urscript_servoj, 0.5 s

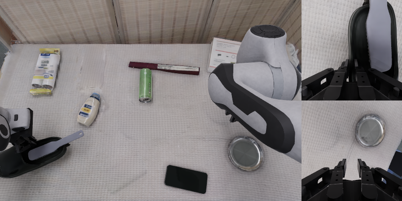R joints -2 4 1 -128 -4 118 29, 470 -265 182, -24 -5 -97, -92 -30 24, 24. L joints 22 9 5 -142 -2 145 60, 402 460 78, -8 -5 -100, -97 -24 9, 9. Camera 226 -1 861, 40 1 -92, 0 -100 -1
servoj([-0.0311, 0.0689, 0.0254, -2.2324, -0.0643, 2.0642, 0.5049]) # right
rq_move(183) # right
servoj([0.3861, 0.1581, 0.0907, -2.4718, -0.0349, 2.5329, 1.0488]) # left
rq_move(227) # left

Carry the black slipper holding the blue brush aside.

rq_move(182) # right
servoj([0.4065, 0.2425, 0.1095, -2.4396, -0.0098, 2.5690, 1.1027]) # left
rq_move(255) # left
